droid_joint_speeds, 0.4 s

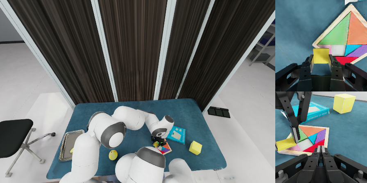R joints -76 -29 139 -162 -46 137 123, 236 -190 27, 42 -77 -49, -88 -48 1, 2. L joints -17 35 -37 -116 25 126 -88, 312 -171 52, -18 20 -96, -45 -89 -10, 32. Camera -47 -15 1090, 69 -1 -72, -2 -100 -1

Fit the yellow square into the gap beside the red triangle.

[0.00, 0.00, 0.00, 0.00, 0.00, 0.00, 0.00, 0.98, -0.09, 0.09, 0.02, 0.11, 0.00, -0.06, -0.07, 0.79]
